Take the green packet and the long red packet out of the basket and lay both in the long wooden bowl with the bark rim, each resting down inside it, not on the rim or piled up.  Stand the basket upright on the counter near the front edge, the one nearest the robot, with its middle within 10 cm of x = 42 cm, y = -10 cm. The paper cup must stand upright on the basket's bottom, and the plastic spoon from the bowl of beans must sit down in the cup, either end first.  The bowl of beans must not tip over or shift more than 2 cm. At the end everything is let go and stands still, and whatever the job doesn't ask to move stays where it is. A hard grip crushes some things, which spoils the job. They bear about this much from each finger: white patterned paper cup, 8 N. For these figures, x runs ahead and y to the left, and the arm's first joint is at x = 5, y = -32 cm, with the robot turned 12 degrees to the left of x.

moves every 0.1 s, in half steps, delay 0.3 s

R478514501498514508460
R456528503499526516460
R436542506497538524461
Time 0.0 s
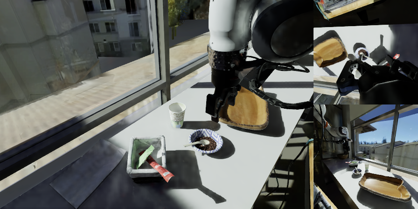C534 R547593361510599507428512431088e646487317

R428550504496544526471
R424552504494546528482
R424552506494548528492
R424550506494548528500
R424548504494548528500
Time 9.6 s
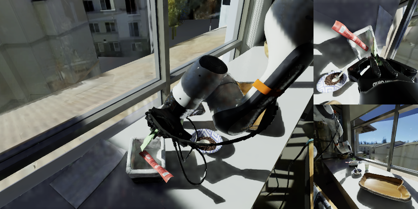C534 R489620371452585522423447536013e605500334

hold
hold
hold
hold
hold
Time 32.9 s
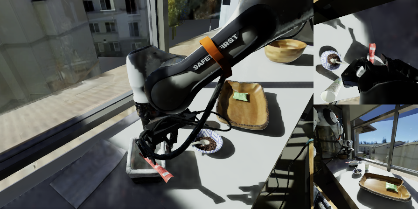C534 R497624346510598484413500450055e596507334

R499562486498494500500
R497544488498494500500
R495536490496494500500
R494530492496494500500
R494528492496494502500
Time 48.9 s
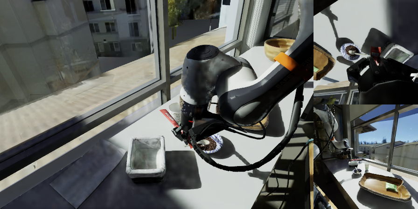C534 R523625366497598518408504460018e618493328

R581500543499528510490
R579500543501528510490
R579502541501528510490
R577502542501528510490
R576502540499530510490
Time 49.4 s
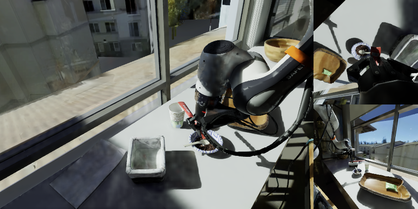C534 R537625377499598519403504475018e625491331

R576502540499530510490
R574504540501528510490
R574504540501528510490
R572504540501528510490
R572504540501528510490
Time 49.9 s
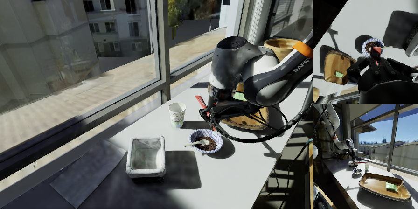C534 R552626388503598519401505490018e631489333

R570504540501528510490
R570504540501528510490
R570506538501528510490
R568506538501528512490
R568506538501528512490
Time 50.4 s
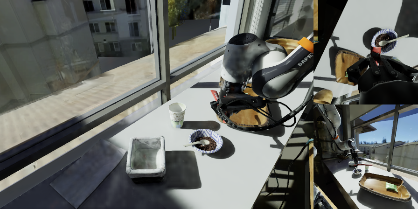C534 R566627399506598519400505506018e636489335

R568506540501528510490
R568506540503528510490
R566506540503528510490
R564508540503528510490
R564512540503528510490
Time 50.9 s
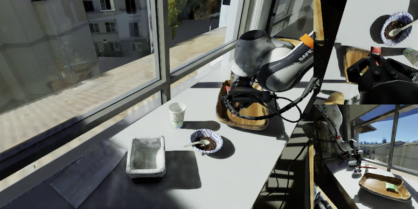C534 R580628409508598518402505521018e640489337

R565516542503530510490
R563528542502530508490
R559540543502532508490
R552554539502528508490
R546566539502524506490
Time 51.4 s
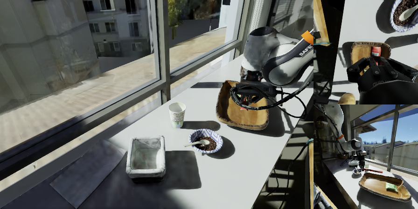C534 R595629419510598517407503536018e641489339

R540578536502516504490
R536586536502508504490
R528588532504504502490
R520582527
R511572523
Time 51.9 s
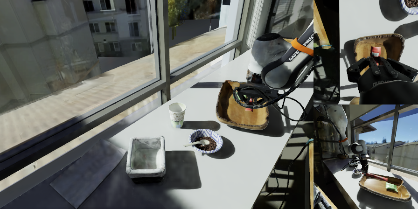C534 R605638425510598515413502548018e634491344

R505550520
R503538518504502504490
R503530516506502504490
R503526514506502504490
R503524512506502504490
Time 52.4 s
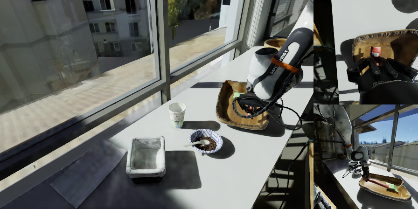C534 R609651428511598514413503549018e622497352

R501524512504504504490
R503522512504504504490
R503522514506502504490
R503520514506502504490
R503514512506502504490
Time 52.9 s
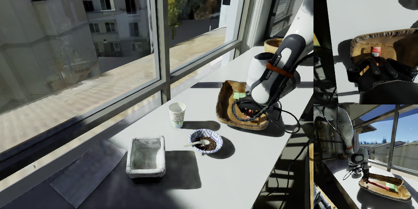C534 R609655428511598514413503549018e619500356

R501508510506502504490
R501502510506504506490
R500500508506504506490
R500498508504504504490
R500498508504502504490
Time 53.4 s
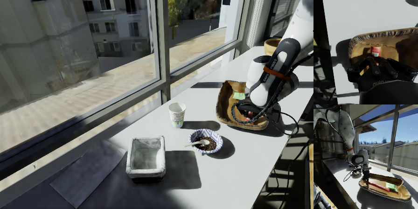C534 R609658429511598514413503549018e617502358

R500500506
hold
hold
R502500496
R502500496
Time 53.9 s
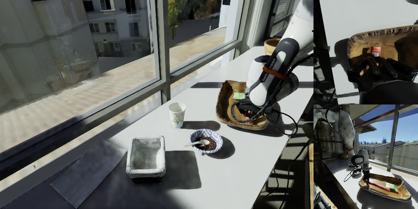C534 R609658430510598516413501549018e617503359

R500498496
R500498496
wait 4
R498498498500500500528
R500498498500500500528
R500498498500500500527
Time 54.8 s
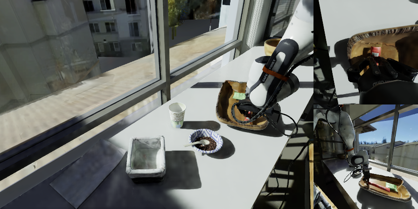C534 R610659430510598516413501550018e617503359

R500498498500500500518
R500498498500500500507
R498498500
R498498500
hold
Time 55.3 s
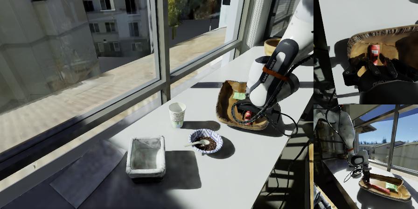C534 R610659430510598516413501550046e617503358

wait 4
R502474500
R502450500
R500426496
R497414488
R493410482
R491410477
R486414473
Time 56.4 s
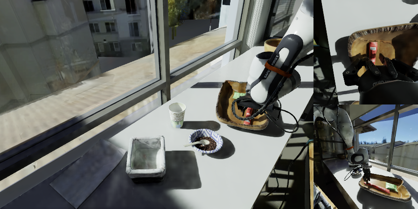C534 R609652432510598518413500549045e620500354

R484416471
R482418469
R480420469
R478420469
R478420471
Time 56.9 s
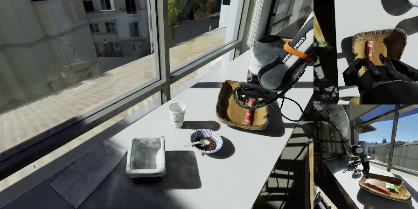C534 R605637429509598517412500548045e632492344

R487442481502506498500
R497462490502506498500
R506482498502506496500
R512492503502504494500
R512496505502504492500
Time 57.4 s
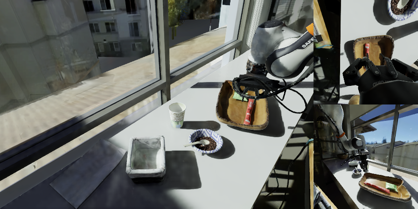C534 R599625423507599516412499548045e647489338

R512496507504504492500
R511494509504504494500
R507494510
R504494508
R502496508
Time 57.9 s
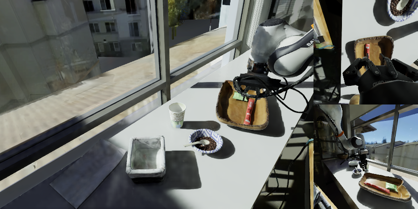C534 R600624422508598516413499549045e649488337

R502498504
hold
hold
hold
hold
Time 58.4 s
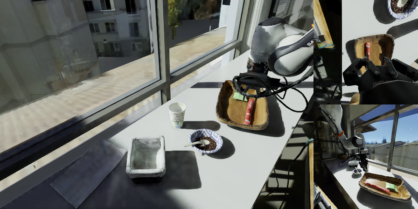C534 R601623423510598517413500550045e649488337

R494500502500498500500e494500502
R480496507500490496500e484500503
R459490514502478494500e468502506
R431484522503462488500e449504511
R399482526503446484500e427506514
R371484526503432480500e405510518
R341488517501420476500e387516519
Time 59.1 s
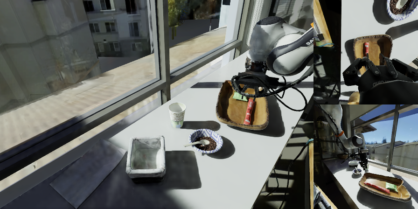C534 R597621424510598518411500545045e648488337

R314498501498412474500e373524520
R290508480496406472500e363532518
R269518454494400472500e356540512
R255528424492394472500e352548505
R249540395488390473500e354556499
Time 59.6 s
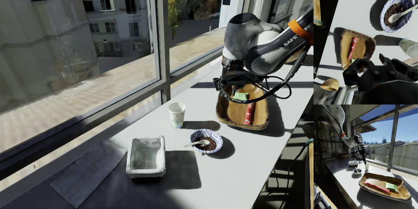C534 R571615425511596527401511502045e635490337

R254550366486390473500e357562492
R328544404489422481500e394550496
R337550389487424483500e399554492
R340552369483418483500e403558490
R330556332481410483500e403564482
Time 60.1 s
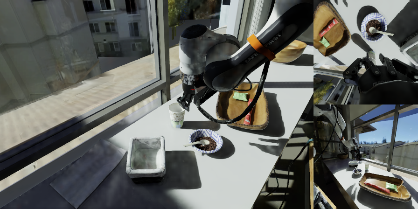C534 R531617408507595530420523445045e615495337

R332560308479410483500e403568478
R350564304479416485500e408570475
R375560323479424487500e418566477
R401554352479436489500e431560480
R425544386483450491500e445550485
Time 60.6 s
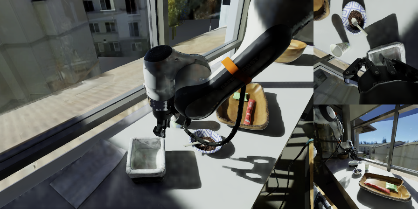C534 R498625376501597525466524409045e599504334

R447534425486464495500e459540490
R467524458490478497500e474528496
R481518481492488496500
R489514489494492498500
R491514490494494498500
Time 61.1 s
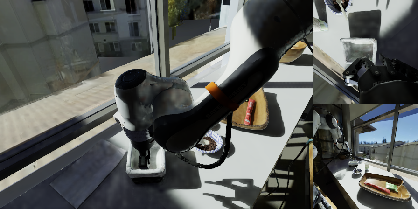C534 R484631351499599517499517401045e590512330

R493514490494494498500
R493516490494494498500
R493514490494496498500
R494510494
R496506498
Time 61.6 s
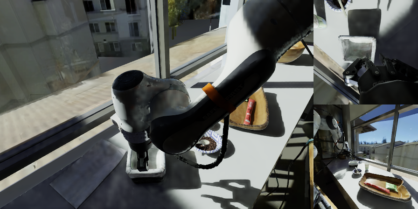C534 R482632350500599516501516401045e589513330

hold
hold
R502496502
R502496502
hold
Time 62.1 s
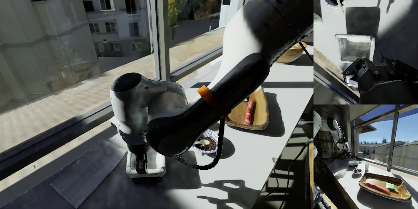C534 R481634349500599513503513401045e587514330

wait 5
R502522502
R500544504500502500500
R498562506500504500500
R494570506
R488566505500506504500
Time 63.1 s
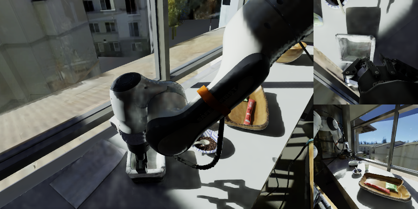C534 R481634349500599514503514401045e587514330

R482548503500504506500
R480538503500506508500
R478532501500506508500
R480530501500506508500
R480530501500506508500
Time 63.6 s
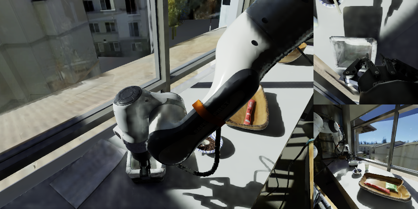C534 R484644350503599514503513401045e584518331

R480532501500506508500
R480532503500506508500
R480532503500506506500
R482526501500506506500
R480520499500506508500
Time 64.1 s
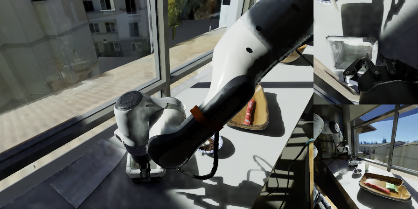C534 R483647351503599513502513401045e583520331

R482514499500506508500
R482512499500506508500
R484510499500506506500
R484510499500506506500
R486510499502504506500
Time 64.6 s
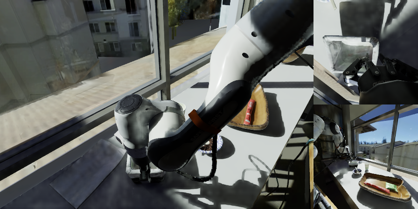C534 R483649351503599513502513401045e581522331

R490508501
R496506500
hold
R500498504
R500496504
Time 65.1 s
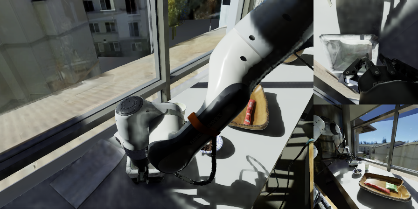C534 R481651350500599513499513401045e581523331

R500496504
R502498504
R502498502
hold
hold
hold
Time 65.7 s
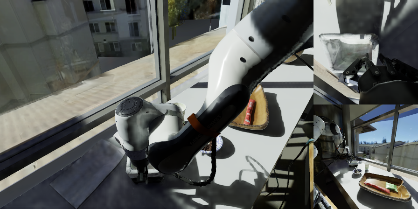C534 R480651351500599514499514401045e581523331

hold
R504500500498500500460
R504500500498500500460
R504500500498500500460
R504500500498500500470
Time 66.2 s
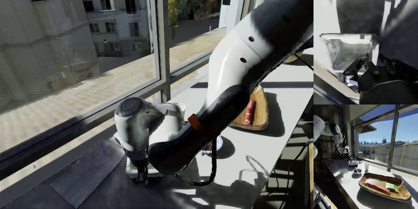C534 R480651351500599514499514401045e581523331

R504500500498500500480
R504500500498500500490
R504500500498500500492
R504500500498500500492
R504500500498500500492
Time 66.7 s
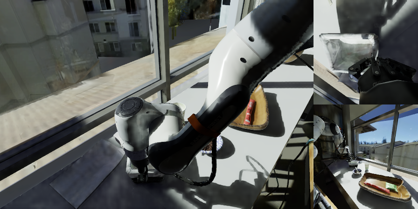C534 R480651351500599514499514401009e581523331

hold
R502500496
R502500496
R502500496
R508472492
R515444487
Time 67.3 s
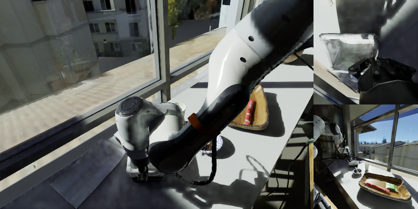C534 R481651352500599514499514401009e581523331

R513444489
R510452491
R510470495
R508484498
R506490498
R504492498
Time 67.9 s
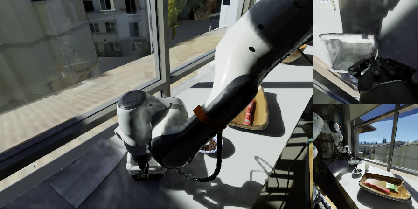C534 R482645350498599514499514401009e584519331

R502490498
R500490498
R498492498
R498496500
R496500500
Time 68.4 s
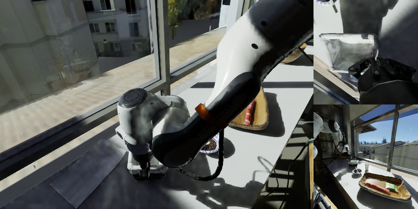C534 R483645350499599514499514401008e584518331

R496502500
R496502500
R496502500
R496504500
R496504500
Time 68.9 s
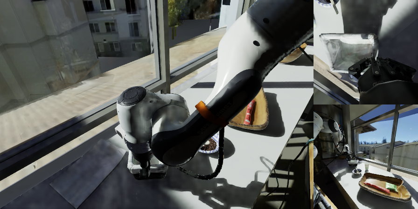C534 R483643350500599513499513401008e585518331

R496504500
R496504500
R498504500
R498504502
R498504502
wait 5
R525500488
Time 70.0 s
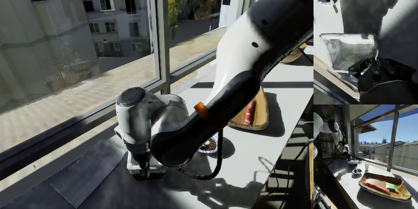C534 R483644350500599513499513401008e585518330

R549500475
R572498464
R588494457
R595486454
R600484456502504506492
R602482458502504506492
R604482458504504506492
R602484460504502506492
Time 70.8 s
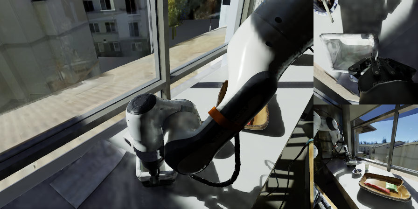C534 R492646343503599512501512401008e588513328

R602484460504502508492
R600484460504502508492
R600484460504502508492
R600484460504502508492
R600484460504502508492
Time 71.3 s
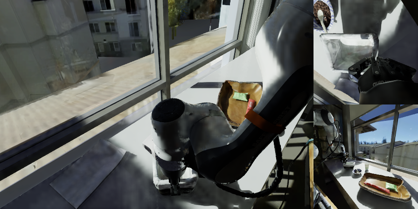C534 R508646335504599512500512401008e596505325

R598484460504502508492
R598484460504500508492
R573486474502500508492
R567488476503500510492
R559492478503502510492
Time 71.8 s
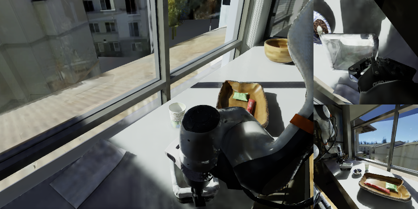C534 R523645327504599513500513401008e605499323

R559494478503502510492
R547494481502502508492
R535500486502500508492
R525506490502500508492
R520512493502500508492
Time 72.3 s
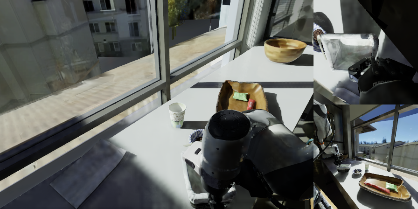C534 R534646323504599513500513401008e610496322

R518514495502500508492
R516518493500502508492
R514520493500502508492
R512522493500500506492
R512520493502500506492
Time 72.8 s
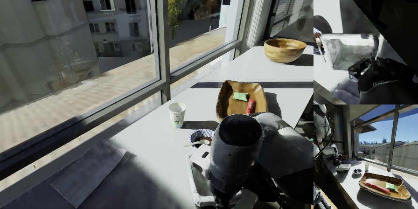C534 R537647321503599514500514401008e611495321

R508514494502500506492
R506508494500500506492
R504504494500500508492
R504502494500500508492
R506504494500500506492
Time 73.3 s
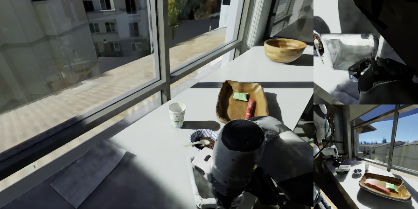C534 R538650321503599514500514401008e610496321

R508504496
R506502496
R506500498
R504498498
R504498500
